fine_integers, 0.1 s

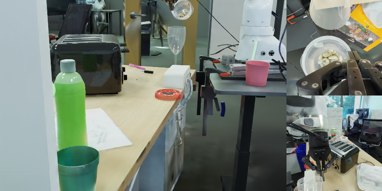R 347 -114 288, -17 -47 -87, 93 -37 2, 4. Camera 355 1415 344, 7 -95 -29, -100 -8 0
34654,-11405,28794,22980,15540,-5981,396

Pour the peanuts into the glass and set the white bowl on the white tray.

35497,-10043,27904,21711,14779,-8126,22
